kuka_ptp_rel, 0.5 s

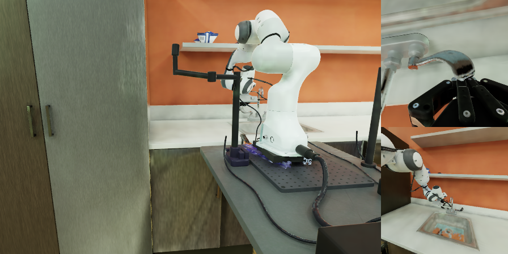R joints 1 51 -4 -94 37 181 -33, 797 -89 87, 59 -6 -81, 12 99 1, 0. Camera -951 473 350, 97 -12 -22, -12 -99 0

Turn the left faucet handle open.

PTP_REL {A1 -7.64, A2 -4.42, A3 5.93, A4 -8.83, A5 -0.22, A6 5.47, A7 -1.77}
GRIP(0.1)
